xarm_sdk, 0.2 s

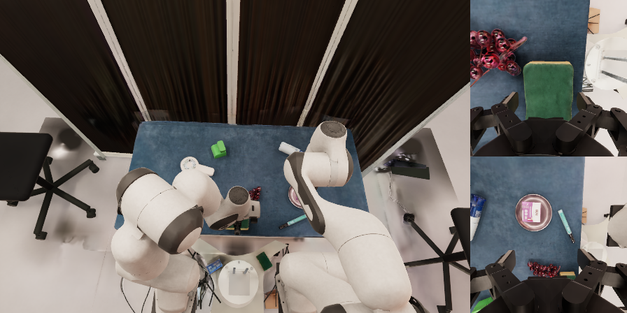R 329 -252 295, -2 -3 -100, -100 0 2, 85. L 233 4 30, 0 -1 -100, -100 0 0, 85. Camera -82 26 1231, 47 0 -88, 2 -100 1
right.set_servo_cartesian([328.6, -252.5, 295.3, 178.8, -1.5, -89.9])
right.set_gripper_position(849)
left.set_servo_cartesian([233.5, 4.3, 29.9, -180.0, -0.4, -90.3])
left.set_gripper_position(849)

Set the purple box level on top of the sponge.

right.set_servo_cartesian([336.3, -262.7, 262.6, 179.0, -1.2, -90.3])
left.set_servo_cartesian([234.7, 16.7, 59.8, -179.9, -0.1, -90.4])
left.set_gripper_position(850)
